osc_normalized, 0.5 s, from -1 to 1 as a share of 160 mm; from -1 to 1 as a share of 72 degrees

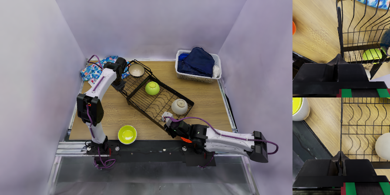R 105 -99 71, 44 57 -69, 80 -61 1, 3. L 351 206 145, 22 20 -96, 73 -69 3, 0. Camera -162 36 949, 49 -1 -87, 0 -100 1

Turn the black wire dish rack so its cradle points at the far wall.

[0.055, 0.303, -0.002, -0.002, 0.007, -0.169, 0.97, 0.360, -0.113, -0.009, 0.037, -0.022, -0.111, 1.00]
